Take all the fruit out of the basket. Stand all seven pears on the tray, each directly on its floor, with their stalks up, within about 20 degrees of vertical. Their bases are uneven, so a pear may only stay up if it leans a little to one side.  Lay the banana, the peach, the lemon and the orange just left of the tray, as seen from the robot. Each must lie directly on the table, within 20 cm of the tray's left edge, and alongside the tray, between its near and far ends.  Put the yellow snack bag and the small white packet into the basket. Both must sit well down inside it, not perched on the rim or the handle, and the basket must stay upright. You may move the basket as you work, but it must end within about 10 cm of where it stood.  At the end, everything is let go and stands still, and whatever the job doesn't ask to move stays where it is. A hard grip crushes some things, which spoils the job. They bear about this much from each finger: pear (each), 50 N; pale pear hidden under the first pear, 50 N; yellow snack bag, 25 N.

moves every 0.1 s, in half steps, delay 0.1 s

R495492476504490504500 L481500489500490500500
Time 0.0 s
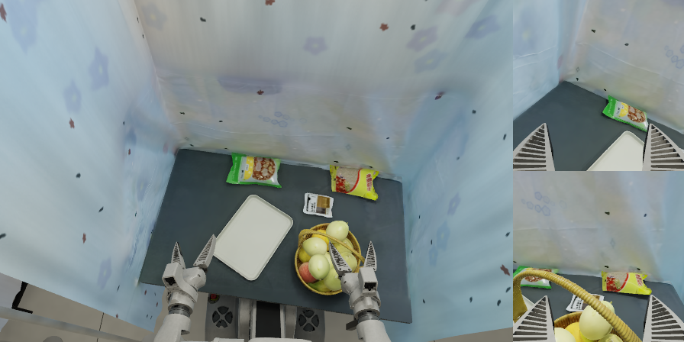C561 R581785340502535594600499498119e555745178 L456787345507537593594467506119e462743181

R489484450506480506500 L463500478500480500500
R487482413508472508495 L448504469498472500500e497442474
R482476389509464512495 L442506463498468500500e485442475
R467516414488470505477e540428468 L450504463500472500500
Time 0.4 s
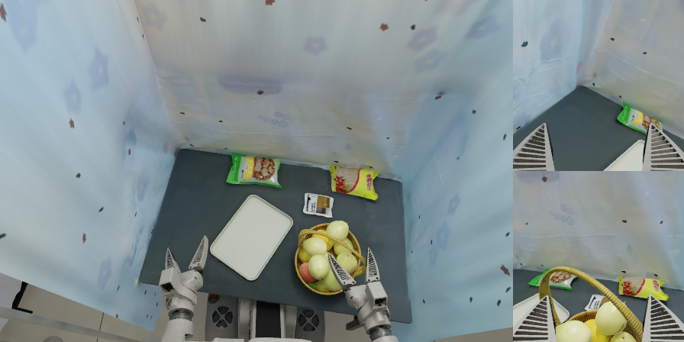C561 R577780329483529594599505516115e558735173 L448786341493537593592466521119e464736178

R449556453470478496480e555464481 L448504465498472502500
R438582497468478494487 L458504472498478502500e482480491
R443598529472480491500 L471502479500484500500e460490492
R460580538486486493500 L494502492
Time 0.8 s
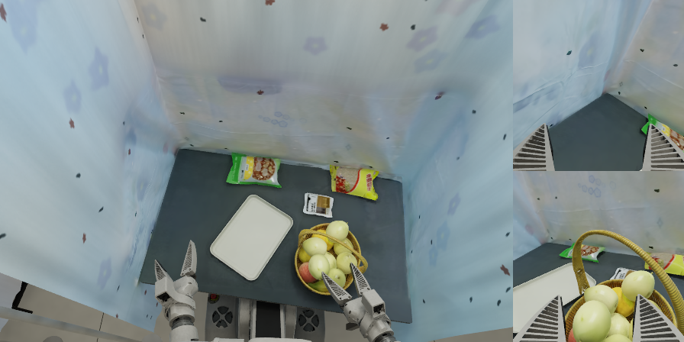C561 R567793321469545584595508531089e568731170 L438787335476537590587467537119e463730176

R470560532496490494500
R491536516 Le466502500
R498510506 Le468502500
L504496502
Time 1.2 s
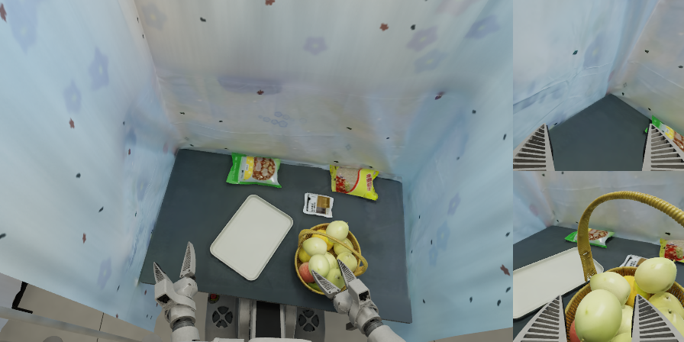C561 R562803326466550580593507536088e577743175 L438787334475537589586466539119e458729175

hold
hold
hold
hold
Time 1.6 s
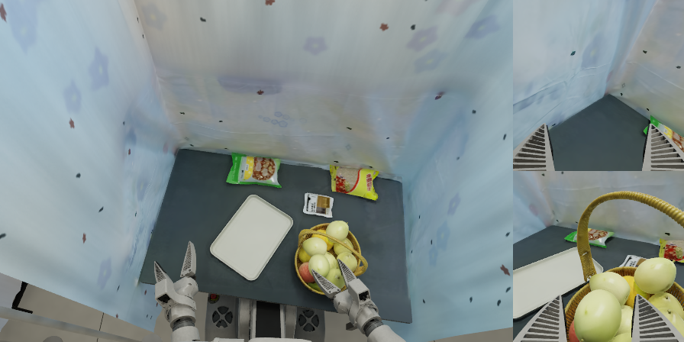C561 R562803326466550580593507536088e577743175 L438787335475537590586466538119e457730175

hold
hold
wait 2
R496522506498504500500
R493542510496508498500
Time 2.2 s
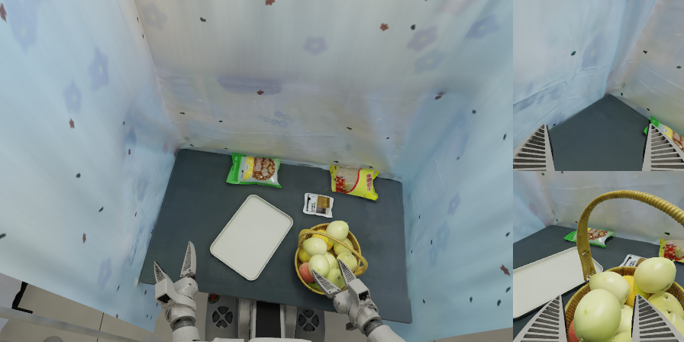C561 R562804326466550580593507535088e577744176 L438787334475537589586466538119e456730175

R495544512496508498500
R495538512
R497536512
R497534514
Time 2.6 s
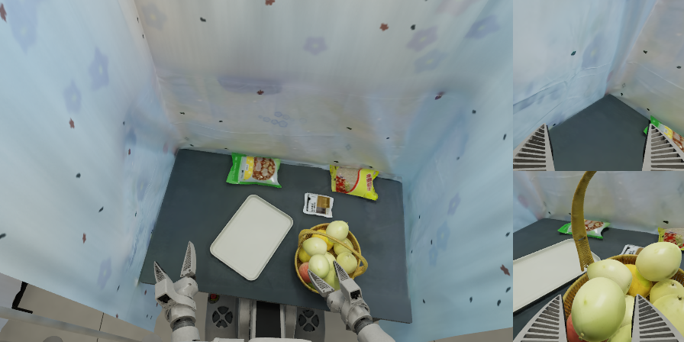C561 R561813327470553579595507531088e576747177 L438787334475537589586466538119e456730175

R497524514
R497518514
R499508510502502498493
R500502504502502498493
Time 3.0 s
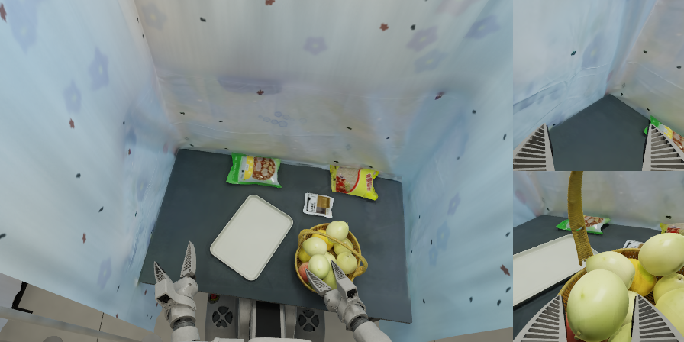C561 R560818330470553580595507531086e576750179 L438787334475537589586466538119e456730175

R500500500500500500487
R504500502500500500487
R504498502500500500487
R504498502500500500493
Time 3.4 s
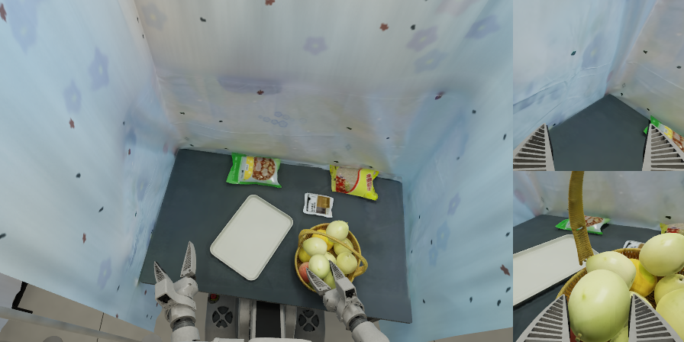C561 R559819330471553580595506531079e576751180 L438787334475537589586466538119e456730175

R502500502500500500493
R502490502502500500493
R502478502
R482466505508492494490
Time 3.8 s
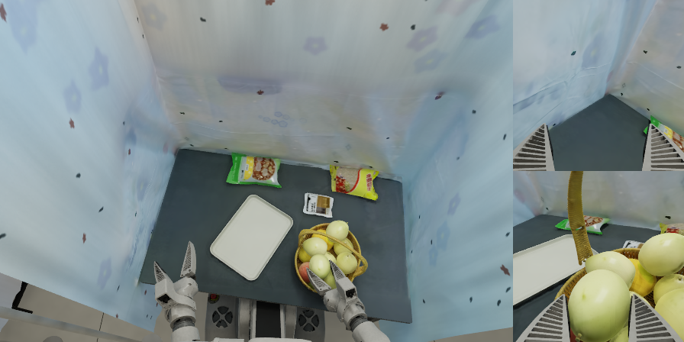C561 R560818330471553580595506531079e577750179 L438787334475537589586466538119e456730175

R460462506513486487490
R421474516525476477490
R393488526533468470490
R388498538534460464490
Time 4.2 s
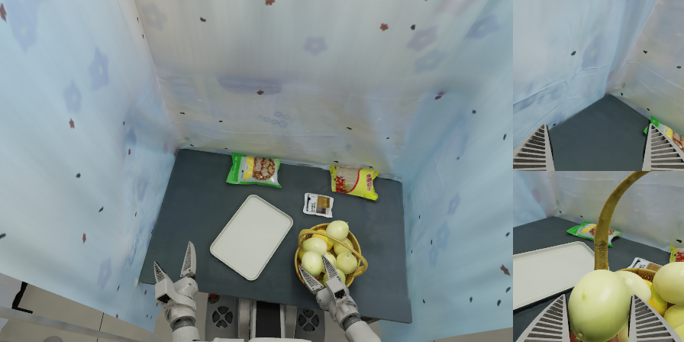C561 R550814332468547582590489542079e581750180 L438787334475537589586466538119e456730175

R392500548534458460490
R403494557532456458490
R413490563532456458490
R425490566530456456490
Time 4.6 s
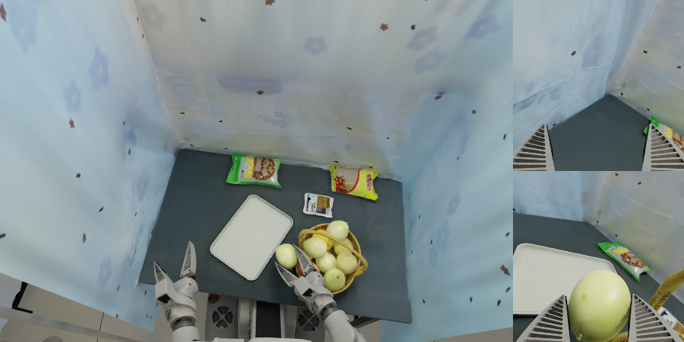C561 R529815340456540580567455559078e592761192 L438787334475537589586466538119e456730175

R431490568526456457490
R438484573526458455490
R442482577528458455490
R446480579528456455490
